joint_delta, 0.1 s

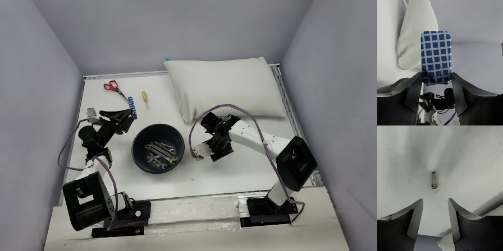R joints 41 98 71 -60 -6 -76, 237 -110 74, -4 11 -99, 88 47 1, 45. L joints 20 75 26 46 46 -85, 357 279 205, 89 -44 -5, 3 -4 100, 51. Camera -111 41 969, 47 -1 -88, -3 -100 -1

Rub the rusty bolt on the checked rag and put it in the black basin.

R499506506483501500501 L500500500500500500460
